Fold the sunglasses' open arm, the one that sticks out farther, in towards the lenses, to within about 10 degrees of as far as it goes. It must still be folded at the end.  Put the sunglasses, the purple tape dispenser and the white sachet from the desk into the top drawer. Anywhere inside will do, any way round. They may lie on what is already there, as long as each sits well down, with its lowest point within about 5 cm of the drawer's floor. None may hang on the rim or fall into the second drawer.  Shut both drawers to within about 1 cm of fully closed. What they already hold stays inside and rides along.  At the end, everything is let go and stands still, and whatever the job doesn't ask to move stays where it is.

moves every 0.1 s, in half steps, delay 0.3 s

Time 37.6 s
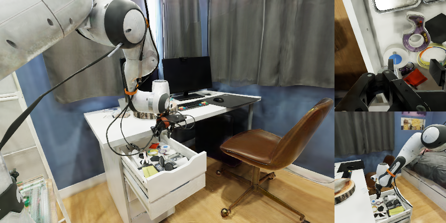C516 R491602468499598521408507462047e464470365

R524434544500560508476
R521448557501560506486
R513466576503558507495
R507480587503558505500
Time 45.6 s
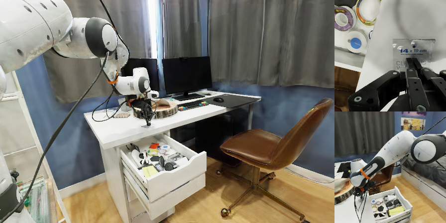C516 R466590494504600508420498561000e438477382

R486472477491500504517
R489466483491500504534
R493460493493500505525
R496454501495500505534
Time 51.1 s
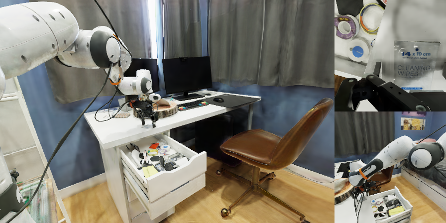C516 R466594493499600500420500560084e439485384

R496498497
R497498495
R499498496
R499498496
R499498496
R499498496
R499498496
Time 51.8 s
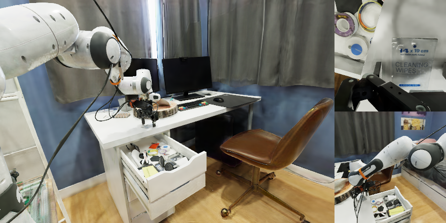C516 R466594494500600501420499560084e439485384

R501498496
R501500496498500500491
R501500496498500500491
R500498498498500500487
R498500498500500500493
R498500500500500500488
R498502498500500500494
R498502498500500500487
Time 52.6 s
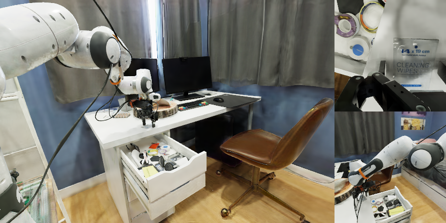C516 R466593493500600500420500559070e439485384

R499504496500500500493
R499506496500500500483
R499504496500500500486
R499504496500500500486
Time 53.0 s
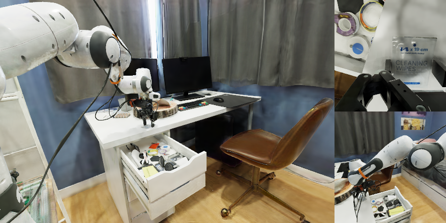C516 R466592494500600500419500559057e439485384

R499504496500500500486
R499504496
R499504496
R499504496
R499504496
R499504496
R499498496
R499492496
R499478496
R498464498
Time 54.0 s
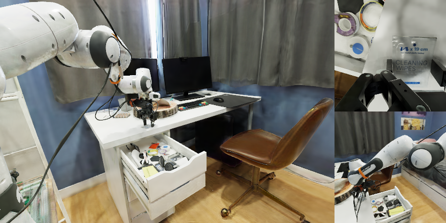C516 R466592494500600500419500559056e439485384

R500440500
R502416502
R502424500
R500442498
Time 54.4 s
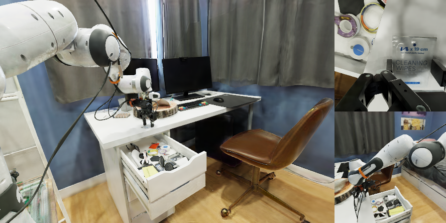C516 R465591493500600500419500559056e439482383

R499464496
R499478496
R500484498
R502482500
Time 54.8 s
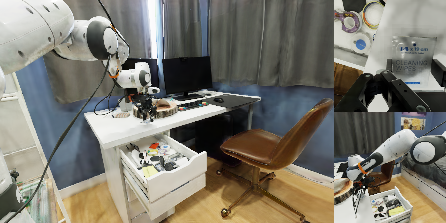C516 R466584493501600500419500559056e439479382

R502480502
R502482502
R500490502
hold
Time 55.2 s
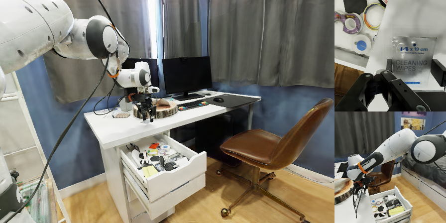C516 R466583493501600500419501559056e439478382

hold
R498504502
R498504502
R498504502
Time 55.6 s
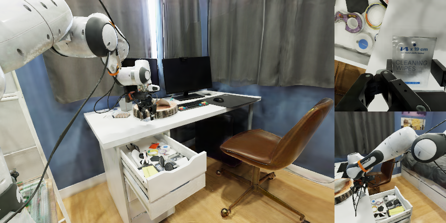C516 R466581493501600500419501559056e439477382

R498504502
R497504504
R497504504
R497504504
R497504504
R500504502
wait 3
R501500504
R501498504
R507498493500492500490
R516500483500482500490
R530500463500468500490
R540498447500456500490
R547494432500448498490
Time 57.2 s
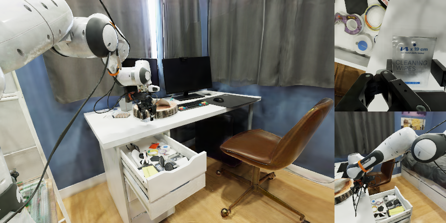C516 R466582492500600499419500558056e440476381

R546488424500444498490
R543484419499440496490
R540482416499440496490
R535486417499440496490
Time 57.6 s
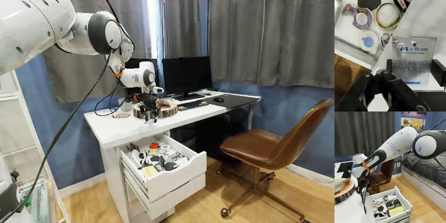C516 R472584488498600500410498543056e443474379

R533490419499440496490
R532496423499440496490
R531500429501440496490
R530512435501442496490
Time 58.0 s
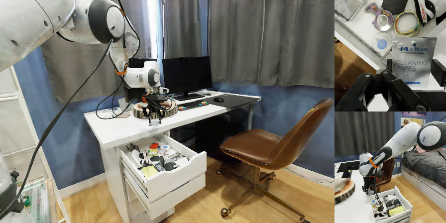C516 R479584479498600500402498517056e448468375

R529520437501446496490
R523542446501460496490
R520562453501474496490
R516574462501484496490
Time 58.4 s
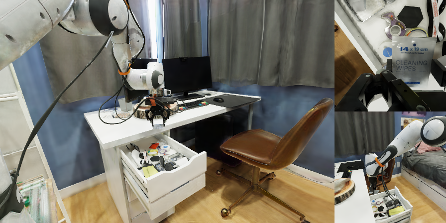C516 R484586470498600500400498491056e453464370

R511588476501488496490
R511596488501490494490
R511592494501492494490
R515568499501492494490
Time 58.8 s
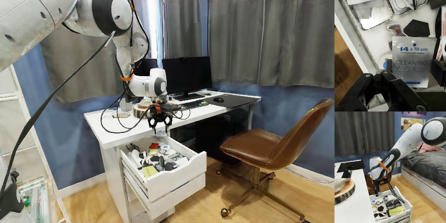C516 R486596463497600499402497481056e456466369

R517556506502492492490
R520546510502492492490
R522542511500492492490
R520538510500492492490
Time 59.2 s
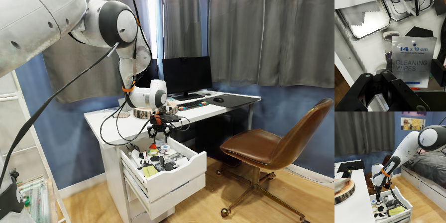C516 R485608461496600499402496480056e458472371

R520534510500492492490
R520530510502492490490
R520528510502492490490
R521526508500492492490
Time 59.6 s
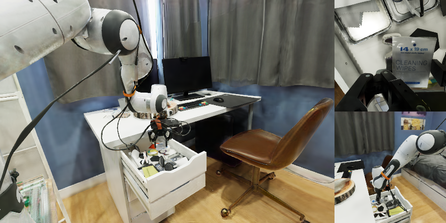C516 R485613461496600499402496480056e458476372

R519524508500492492490
R521524508500492492490
R519518506500492492490
R519514506500492492490
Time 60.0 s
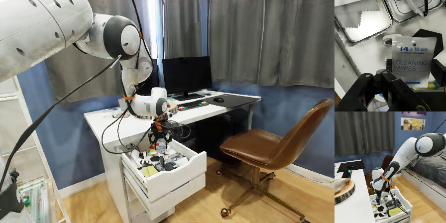C516 R485617462496600500402496480056e459479373

R519508506500492490490
R519506508500492490490
R519504506500492492490
R519504506500492492490
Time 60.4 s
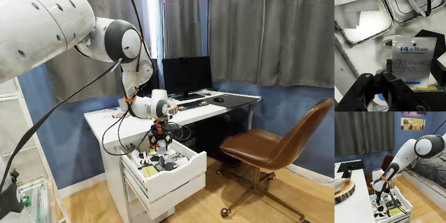C516 R485619462496600500402496480056e459481374

R515504505501494494490
R509504504501496496490
R504504501
hold
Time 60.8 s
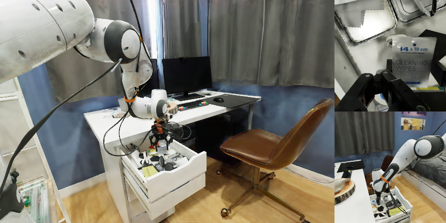C516 R486619462498600499402498478056e458481374

hold
hold
hold
R500498500500500500517
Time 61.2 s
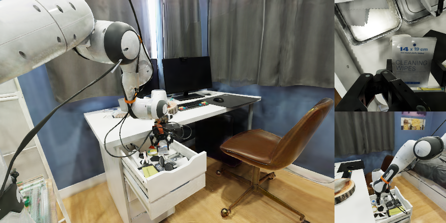C516 R487620463500600500403500477056e458482375

R500498500500500500517
R500498500500500500516
R500498500500500500508
hold
hold
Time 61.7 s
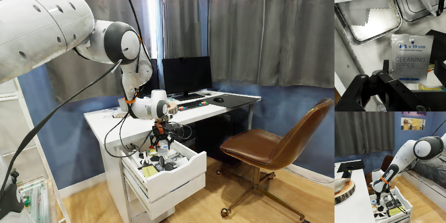C516 R487620463500600500403500477068e458482375

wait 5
R498472498
R498446498
R504406489
R507374475499500504500
R520368435500498510507
R531374400501496516507
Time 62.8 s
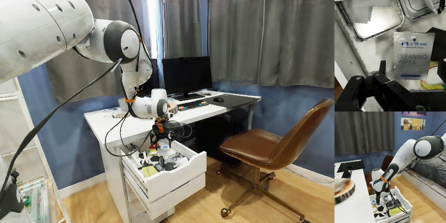C516 R488617464501600501403501477072e458480374

R527404377502496521509
R517430369501496523500
R502450374503496525500
R488464381507496526500
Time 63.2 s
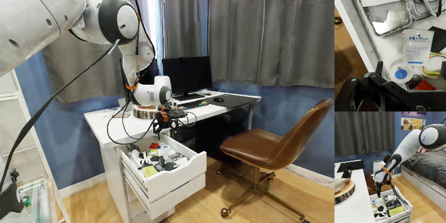C516 R495600461500600504403501475079e460468368

R481470386508494528500
R482472388510494529500
R482474390513494527500
R484476390513494527500
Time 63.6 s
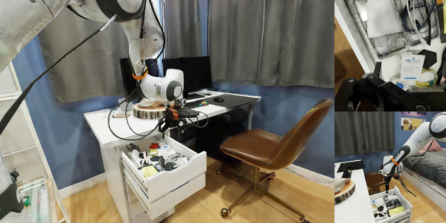C516 R501594442488599506404490473083e468458353

R481476392513494527500
R481476394513494527500
R479474394513494527500
R479474396511494527500
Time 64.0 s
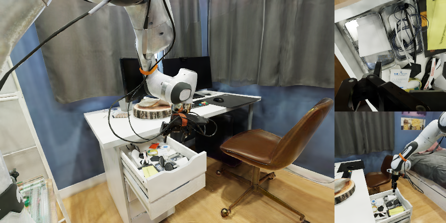C516 R503593429476597510407481469083e473454343

R479472396511494527500
R480472398511494527500
R480472400513494527500
R481482402514492530500
